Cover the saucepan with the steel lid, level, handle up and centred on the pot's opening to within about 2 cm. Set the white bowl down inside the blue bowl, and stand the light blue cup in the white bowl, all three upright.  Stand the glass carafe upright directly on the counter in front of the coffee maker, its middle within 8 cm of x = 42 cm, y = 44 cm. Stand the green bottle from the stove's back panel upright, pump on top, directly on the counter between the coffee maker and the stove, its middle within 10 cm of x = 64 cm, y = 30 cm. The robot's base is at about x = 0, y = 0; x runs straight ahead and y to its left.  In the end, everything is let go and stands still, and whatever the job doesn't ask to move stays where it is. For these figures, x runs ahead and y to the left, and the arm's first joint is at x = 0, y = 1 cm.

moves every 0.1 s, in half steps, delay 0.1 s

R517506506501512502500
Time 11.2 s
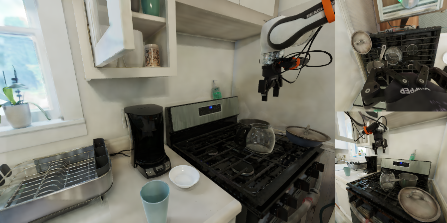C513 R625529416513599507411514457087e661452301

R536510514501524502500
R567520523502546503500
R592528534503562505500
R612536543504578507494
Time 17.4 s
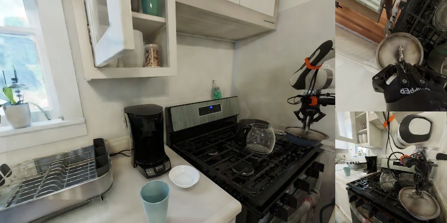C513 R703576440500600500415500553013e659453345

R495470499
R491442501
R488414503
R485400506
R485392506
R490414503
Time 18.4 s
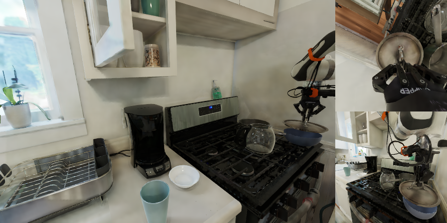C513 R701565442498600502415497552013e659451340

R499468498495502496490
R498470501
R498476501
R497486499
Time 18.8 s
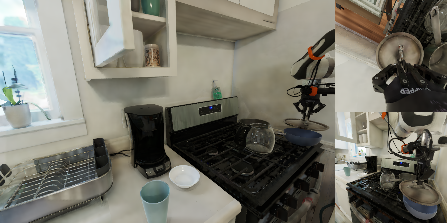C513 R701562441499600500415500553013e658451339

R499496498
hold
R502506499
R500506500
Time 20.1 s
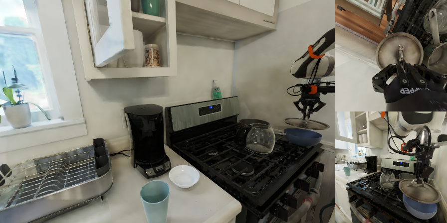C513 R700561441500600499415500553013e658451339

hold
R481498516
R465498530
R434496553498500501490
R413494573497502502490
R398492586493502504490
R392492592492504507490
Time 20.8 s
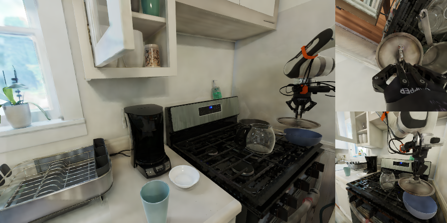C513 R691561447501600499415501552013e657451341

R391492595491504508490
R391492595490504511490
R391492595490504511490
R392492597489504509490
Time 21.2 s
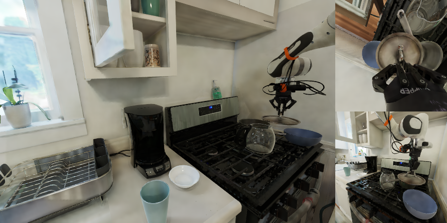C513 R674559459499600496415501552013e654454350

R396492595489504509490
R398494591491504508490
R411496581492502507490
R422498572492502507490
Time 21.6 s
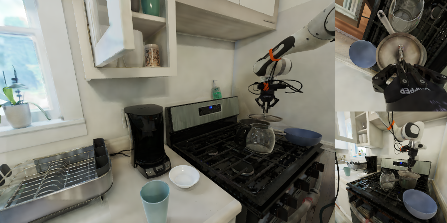C513 R659558471497600493415501552013e651459361

R440512556493502509490
R454524544495504508490
R472540531495504508490
R482550520496504505490
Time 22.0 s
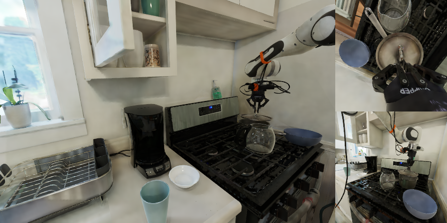C513 R650561478496600491415501552013e649463368

R490544518497504507490
R494536522500504504490
R494528522508502502490
R493522520515502498490
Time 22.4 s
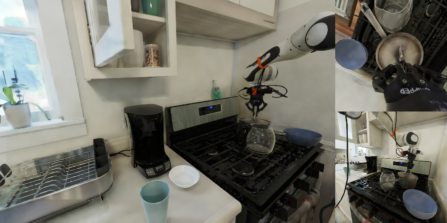C513 R650567479496599489415502552013e648466372

R493518511518502494490
R490514499518502491490
R493508492515502494490
R496506489510502497490
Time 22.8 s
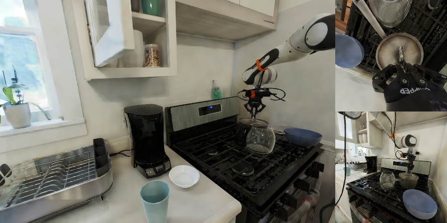C513 R649570482499600497415501553013e647465371

R499506487
R499508487
R499508487
R499510487
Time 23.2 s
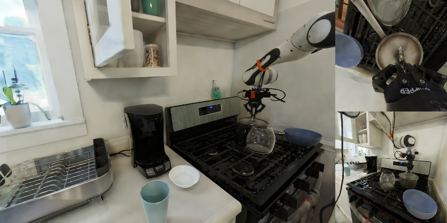C513 R649570483500600500415500553013e647464370

R499510487500500500533
R498510489500500500532
R499506491498500501531
R501502495500500500522
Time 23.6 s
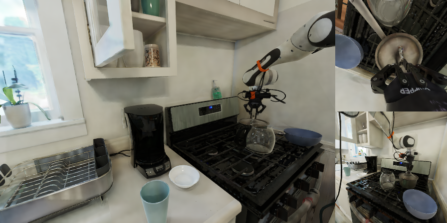C513 R649571481500600500415500553027e647464369

R502500496500502500513
R503498498500502500505
hold
hold
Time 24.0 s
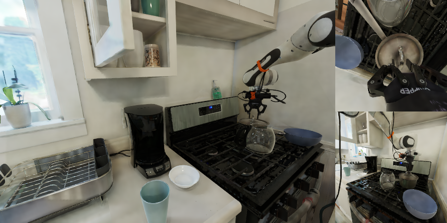C513 R649571481500600500415500553045e647464369

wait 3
R498476501
R498450501
R491422493500496500500
R485402483499492498500
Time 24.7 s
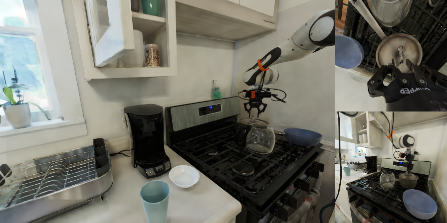C513 R649567481500600501415499553045e647462366

R463410461500480496500
R447428443502468492500
R419458411505452488500
R398480384505440485500
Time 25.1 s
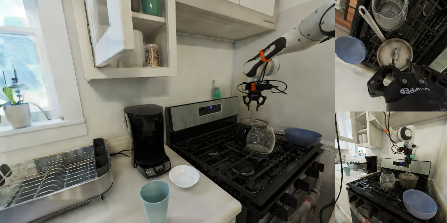C513 R643556477501600503411500546045e646458359

R383494370510430485500
R377498364513424483500
R377502364516422484500
R378504365516420484500
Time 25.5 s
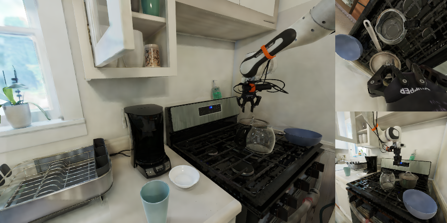C513 R624555460507599509401505515045e646452344

R379512374516418484500
R378518382517416481500
R375526391518414480494
R371530397518412480494
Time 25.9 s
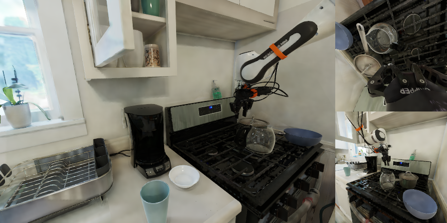C513 R602557441509598519404514476045e647449330

R370534403518410480494
R370534407518410480500
R368534411518408480500
R366532412518408480500
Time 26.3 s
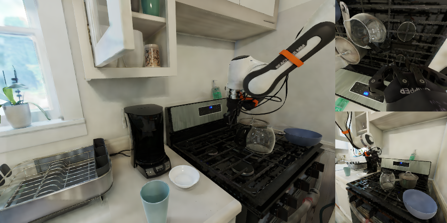C513 R581564424507595531425526439038e646449324

R363532411517410481500
R361534411517414481500
R364538404515418482494
R365542399512420481494
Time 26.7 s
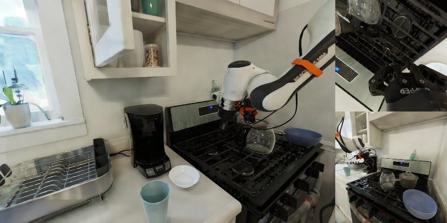C513 R561569407499591542461538416037e643449323

R372544387510426482500
R377544380511430484500
R389542375511436487500
R394538372510442489500
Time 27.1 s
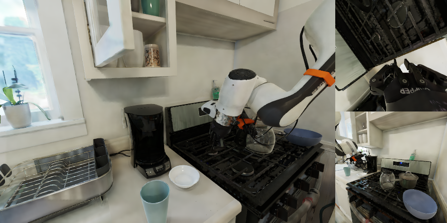C513 R545576387490589545498545411032e638450324

R402534382508448490500
R407530390508454490500
R413536417508462493500
R419544439506470494500
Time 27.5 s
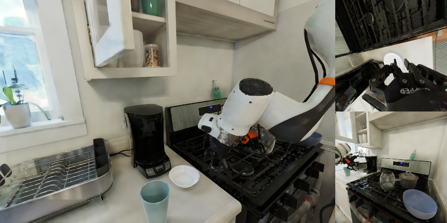C513 R534582366482587545525549416032e633451326

R427556476504480495500
R433566505502488496500
R442560523
R446552530
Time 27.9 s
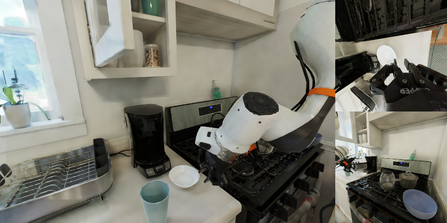C513 R529590359479587545536550421032e626453331

R455532529
R460514526
R464502521
R467494519
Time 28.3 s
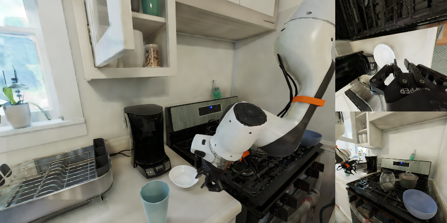C513 R527596360480588543538548421032e620456337

R470492520
R472494519
R476496514
R484502507
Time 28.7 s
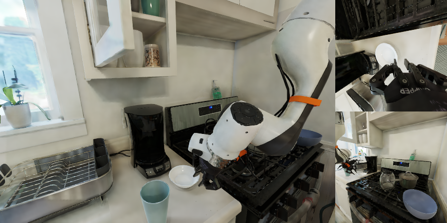C513 R524595362479587545537549421032e619457338

R490504503
R497502499
hold
hold
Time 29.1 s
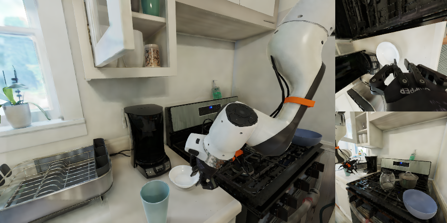C513 R522595363479587545536550421032e618458339

R503496498
R502496499
R503496501
R503496501
R504496502
R504496502
R504496502
R498516508
R494534513
R489550521
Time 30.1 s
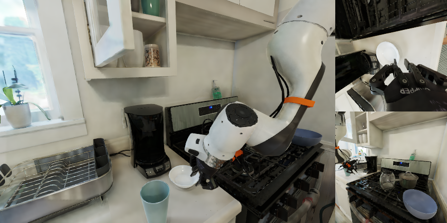C513 R522595363479586546536550422032e617458340

R484566524
R481566523
R480560521
R483546515
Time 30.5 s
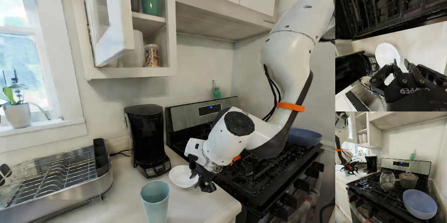C513 R522601366479586546536551422032e614461343

R486532508
R489522504
R490518503
R493516504
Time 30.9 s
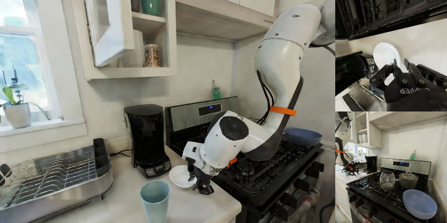C513 R521604367479587545536550421032e611463346

R495516503
R497516502500500500468
R496514500500500500468
R496514500500500500471
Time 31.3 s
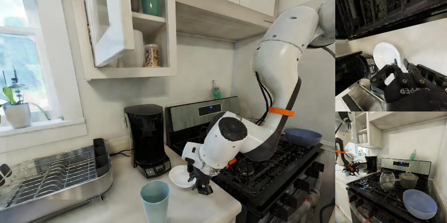C513 R520605368479587545536550421024e611464347

R496512500500500500481
R496510500500500500490
R499512498499500498494
R499512498499500498495
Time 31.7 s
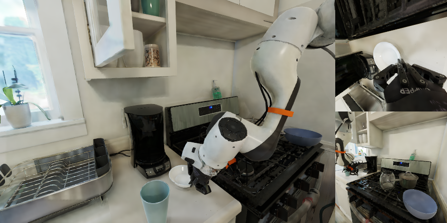C513 R520605368479586546536550421006e611464347

R499512498499500498495
R501488497
R501466497
R501424497
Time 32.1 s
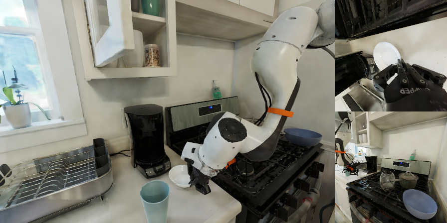C513 R520605368479586546536551422006e611463346

R502386496
R504354495
R510340494
R522356494
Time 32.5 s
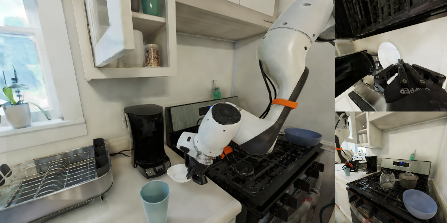C513 R516594368480587545534549420003e616460342

R530376499504496500500
R535418500503496498497
R533452501
R531476500
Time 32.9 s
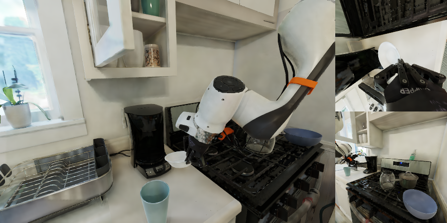C513 R516578368478587545535550421003e624454333

R527486498
R522486498
R520484498
R516484500
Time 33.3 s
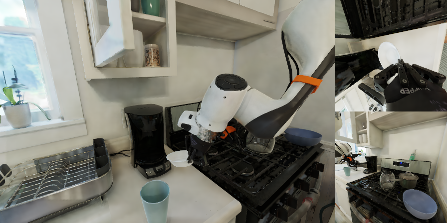C513 R518577368479587545535549421003e626453332

R512486500
R507490500
R502496499
hold
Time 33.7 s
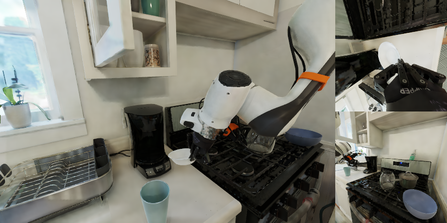C513 R520575368480587546536550421003e628452330

R496502498
R495504499
R495504499
R495504499
R496504500
R496504500
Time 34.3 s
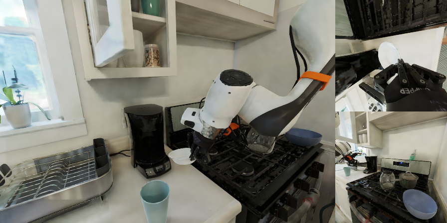C513 R520575368479586546536550421003e629452329

R496504500
R497504499
R514492515500506500497
R531480528500512500497
R562460554500520500497
R591440574502528499497
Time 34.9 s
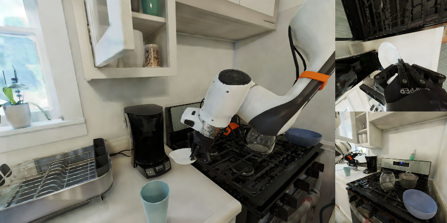C513 R522575370481588544532548419003e631452328

R620422592504534500497
R640412598507538500497
R653410597508540498497
R660414593508542498497
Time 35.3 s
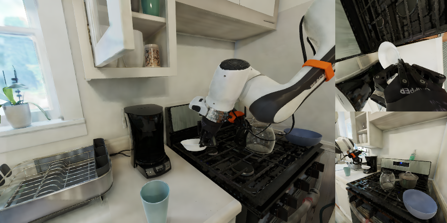C513 R535567383488588546519547414003e638450322

R662420588506542499497
R662428585503542498497
R663436582503542498497
R663440582503544498497
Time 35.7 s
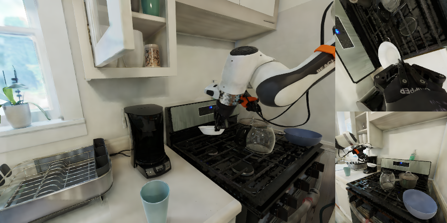C513 R556556399498587549500549413003e649449313

R663448578501544497497
R663452575501544497497
R662456573499544498497
R664460572499544498497
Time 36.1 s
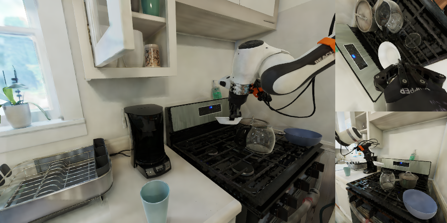C513 R580549413510587548480549415003e655450307

R663462571499544498497
R663464571499544498497
R660464573501544497497
R660460577500544496497
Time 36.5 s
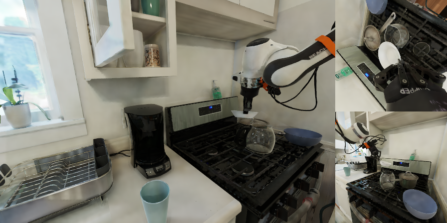C513 R606544426520588543458548423003e656451304

R661462579500544496497
R663466578500544493497
R667482570499542494497
R670496562498542492497
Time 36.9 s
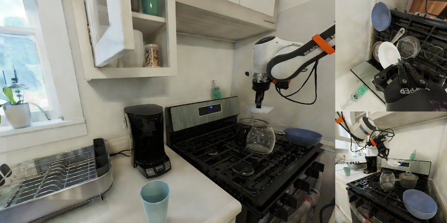C513 R627540435527588539443547432003e656451305

R673516548498542492497
R675528536498540492497
R672542519498538492497
R668552509500536493497
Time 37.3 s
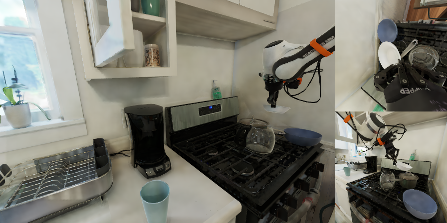C513 R653543441535588530431547444003e654450310

R657556502501534495497
R650562494502532496497
R626570493502526496497
R608574494502522496497
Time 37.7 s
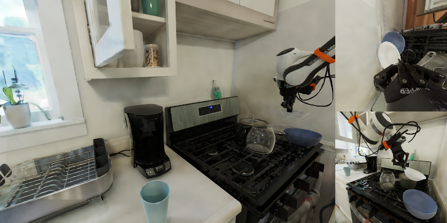C513 R677551440540588523423547456003e654449315

R572578496501516495497
R547580500501510495497
R525568504501506495497
R515558505502504496497
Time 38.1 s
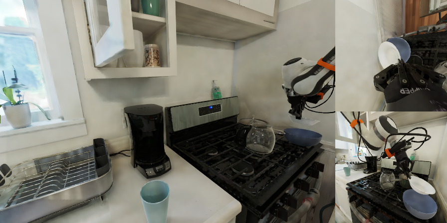C513 R688562439542588520420547462003e655449322

R510534506
R511518503
R511506503
R511500503501502495497
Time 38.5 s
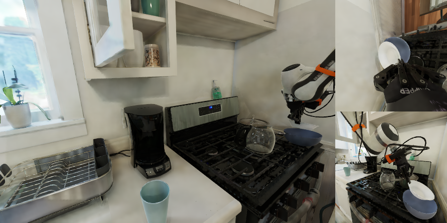C513 R688568439542589520420546462003e655449327

R513498502
R513498502
R510500501
R505500501
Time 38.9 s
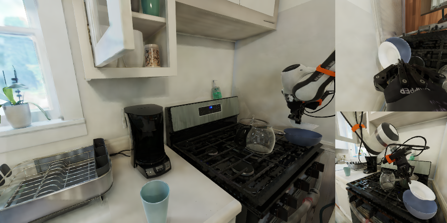C513 R689568439543588520420548463003e655449327

hold
hold
hold
hold
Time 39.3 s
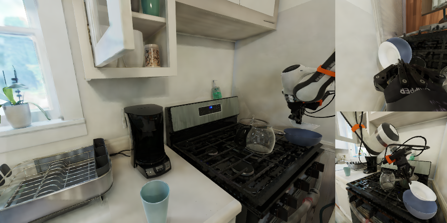C513 R690568439544588520421548463003e655449327

hold
hold
hold
hold
hold
